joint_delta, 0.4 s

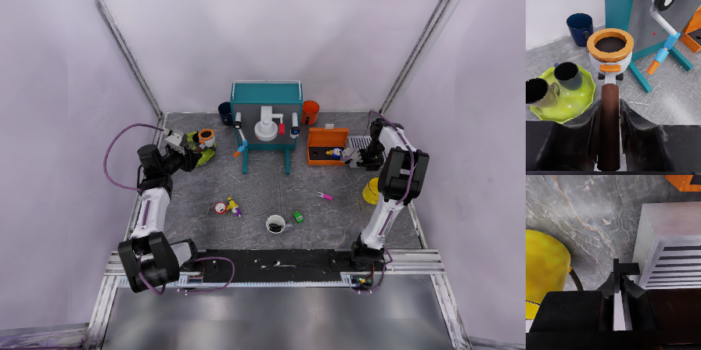R joints -14 118 91 -64 1 -103, 377 -426 47, -2 -1 -100, 100 1 -2, 7. L joints 16 66 41 3 44 14, 351 286 205, 83 -49 -27, -50 -86 4, 22. Camera -171 29 951, 50 1 -87, 0 -100 -1

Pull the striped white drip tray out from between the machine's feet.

R500500493514503500493 L500500500500500500478
